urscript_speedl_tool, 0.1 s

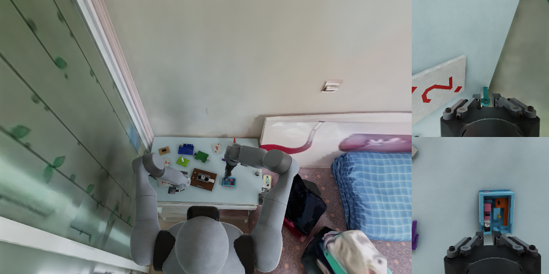R 107 1359 602, -16 98 -9, -15 -12 -98, 16. L -390 1374 627, -78 51 36, -61 -74 -26, 19. Camera 1396, -1 83 56, 100 2 0

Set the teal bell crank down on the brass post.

speedl(in_tool([0.001, 0.003, -0.024, 0.00, 0.00, 0.00]), a=5) # right
rq_move(212) # right
speedl(in_tool([-0.003, 0.006, 0.011, 0.00, 0.00, 0.00]), a=5) # left
rq_move(205) # left
